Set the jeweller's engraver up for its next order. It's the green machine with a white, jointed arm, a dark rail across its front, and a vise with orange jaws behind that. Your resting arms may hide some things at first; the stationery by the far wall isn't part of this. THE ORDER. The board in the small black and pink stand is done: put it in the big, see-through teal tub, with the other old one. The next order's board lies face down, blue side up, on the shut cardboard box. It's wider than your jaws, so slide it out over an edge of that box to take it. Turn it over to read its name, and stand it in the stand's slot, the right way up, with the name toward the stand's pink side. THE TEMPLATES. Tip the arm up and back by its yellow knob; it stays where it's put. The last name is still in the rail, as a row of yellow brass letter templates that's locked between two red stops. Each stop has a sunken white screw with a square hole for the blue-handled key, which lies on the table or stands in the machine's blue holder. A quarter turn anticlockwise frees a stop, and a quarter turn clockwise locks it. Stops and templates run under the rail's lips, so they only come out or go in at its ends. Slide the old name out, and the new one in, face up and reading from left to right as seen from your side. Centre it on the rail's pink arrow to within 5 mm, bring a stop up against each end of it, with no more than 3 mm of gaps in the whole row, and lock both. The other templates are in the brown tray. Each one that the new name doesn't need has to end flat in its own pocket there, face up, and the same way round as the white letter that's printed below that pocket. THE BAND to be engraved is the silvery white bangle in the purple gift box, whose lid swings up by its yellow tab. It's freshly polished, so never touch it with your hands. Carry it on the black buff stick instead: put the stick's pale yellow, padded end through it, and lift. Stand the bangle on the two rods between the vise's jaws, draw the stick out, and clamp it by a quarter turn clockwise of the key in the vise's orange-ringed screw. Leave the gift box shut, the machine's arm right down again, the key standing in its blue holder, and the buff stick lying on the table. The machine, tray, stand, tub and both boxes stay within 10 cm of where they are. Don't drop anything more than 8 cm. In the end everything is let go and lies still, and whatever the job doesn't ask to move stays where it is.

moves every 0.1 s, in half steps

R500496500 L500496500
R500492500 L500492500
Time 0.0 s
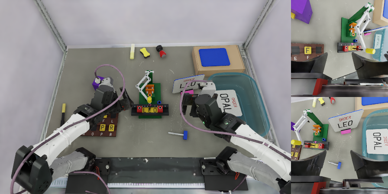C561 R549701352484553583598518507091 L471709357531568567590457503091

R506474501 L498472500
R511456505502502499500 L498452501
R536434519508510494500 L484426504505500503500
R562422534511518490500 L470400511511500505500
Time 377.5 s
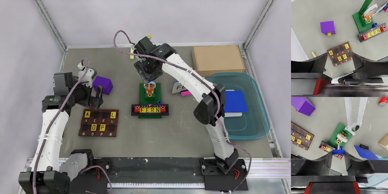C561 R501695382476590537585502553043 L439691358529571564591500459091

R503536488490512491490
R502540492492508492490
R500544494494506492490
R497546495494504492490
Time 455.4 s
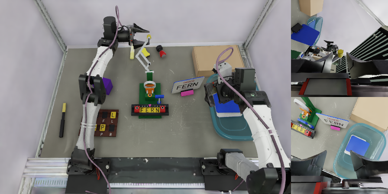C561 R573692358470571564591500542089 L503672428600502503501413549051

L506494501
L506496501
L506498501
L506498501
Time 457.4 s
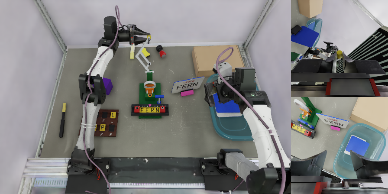C561 R573691359470571564591499542089 L504671428600502506499412547020

L498472450535504501490
L497464429549504500490
L499462415560506501490
L499464399570506499490
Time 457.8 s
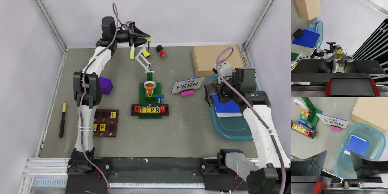C561 R573691359470571564591499542089 L503666420600502508500404528020

L499470388576508501490
L499480380582508500490
L499490374584508501490
L499506372586508501490
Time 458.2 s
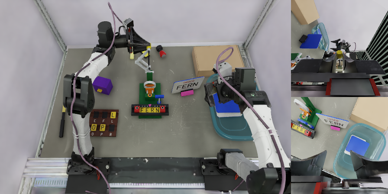C561 R573691359470571564591499542089 L503662404600500508501401490020

L499518372588506502490
L500532376588506502490
L501544381588506502490
L501558389586504501490
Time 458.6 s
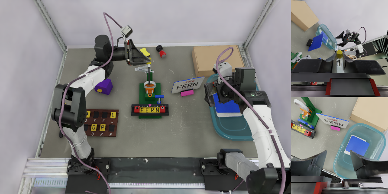C561 R573691359470571564591499542089 L503665385600498505501414449020

L502568395587502499490
L501580405587502499490
L501588416587500499490
L502596428585498499490
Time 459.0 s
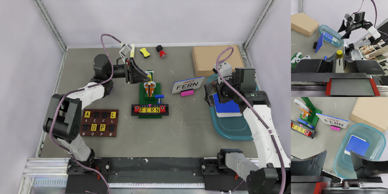C561 R573691359470571564591499542089 L503675369600496502499443418020

L504604437585496499490
L502602451579496499490
L503600464574496500490
L503582478560496499490
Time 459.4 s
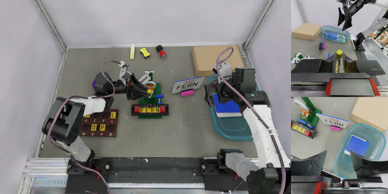C561 R573691359470571564591499542089 L503689360600496499498477403020

L503572486550496498490
L504556493540496498490
L503544497531496500490
L504530501521494499490
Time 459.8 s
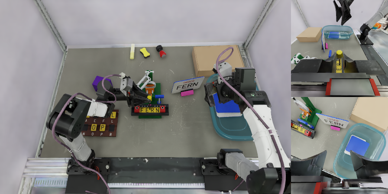C561 R573691359470571564591500542089 L503697358600496497497495400020

L503522503515494500490
L503516505511494499490
L503512505509494498490
L502508507507494498490
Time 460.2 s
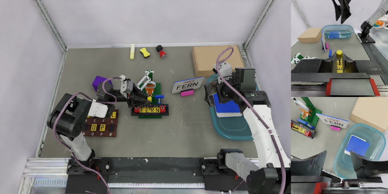C561 R573691359470571564591500542089 L503698357600496497497499400020

L502506507505494497490
L502506507504494499490
L502506507504494499490
L502504507502494499490
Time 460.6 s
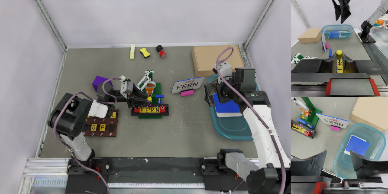C561 R573691359470571564591500542089 L503699357600496497497500400020

L502504507502494499490
L502502507502494499490
L502502507
L502502507
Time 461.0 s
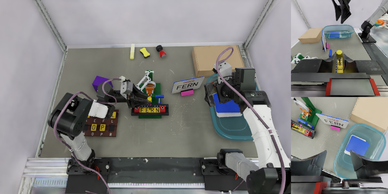C561 R573691359470571564591500542089 L503699357600495498498501400020

L502504507
L502502507
L502504507
L502504507500496500536
L502504507500496500536
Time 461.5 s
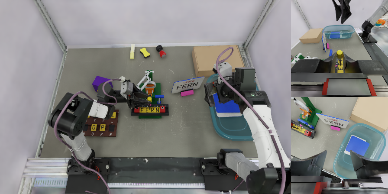C561 R573691359470571564591500542089 L504699358600495499499502400038

L501502504498498500530
L496496499
L495494495
L496496493
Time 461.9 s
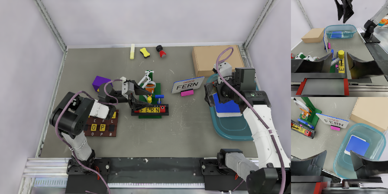C561 R573691359470571564591500542089 L504700359600495501502503400054

L496496493
L494496492
L491496494
L474498498
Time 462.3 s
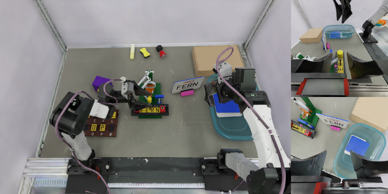C561 R573691359470571564591500542089 L504700358600495499499501400054

L457500497
L441498497497492505500
L432498493493486513500
L435490490489480518505
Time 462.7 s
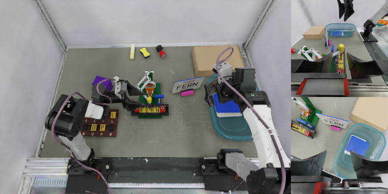C561 R573691359470571564591500542089 L495699359600497505505499400055

L436486490488476522505
L440500493483472525507
L440520493475468527500
L435532496468462529507
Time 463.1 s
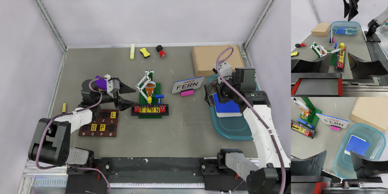C561 R573691359470571564591500542089 L486693358598505518518499402062

L431532497467460531500
L422524499466454535508
L413514501468452537505
L401502502467444541509
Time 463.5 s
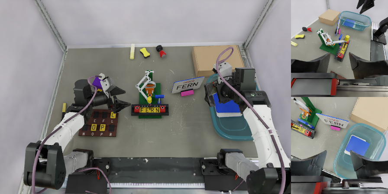C561 R573691359470571564591500542089 L475694359590522538540491409071

L389500497466440545506
L374504491461432550511
L365504489458428553507
L364506484456428553511
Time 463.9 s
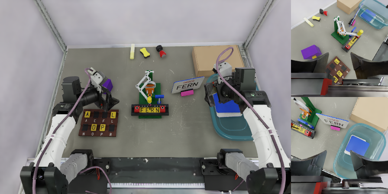C561 R573691359470571564591500542089 L459691360567545559569490429083

L364506482456430551506
L386508479462442544507
L404506480470452538500
L436508482477468525500
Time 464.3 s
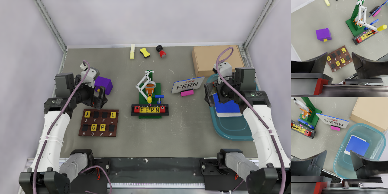C561 R573691359470571564591500542089 L444691359539566565587497451090

L456506487483478516500
L473498491491488510500
L484492498497492505500
L490488499
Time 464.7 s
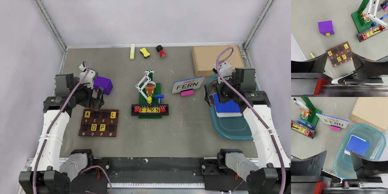C561 R573691359470571564591500542089 L440693358531571563590499457090

L493486502
L495484503
L495484503
L497486503
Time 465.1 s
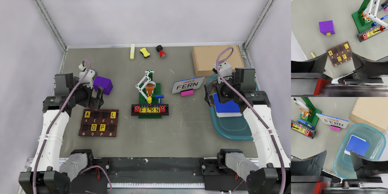C561 R573691359470571564591500542089 L440692358530571563590499457090

L497490503
hold
hold
hold
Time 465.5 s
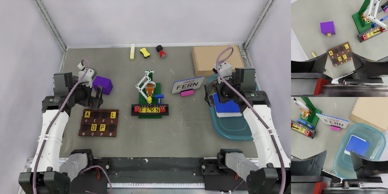C561 R573691359470571564591500542089 L439691358530571564591500458090

hold
hold
hold
hold
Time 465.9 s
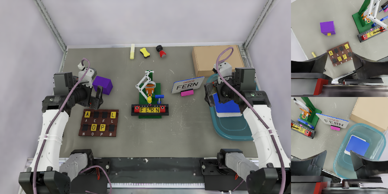C561 R573691359470571564591500542089 L439691358530571564591500458090

hold
hold
hold
hold
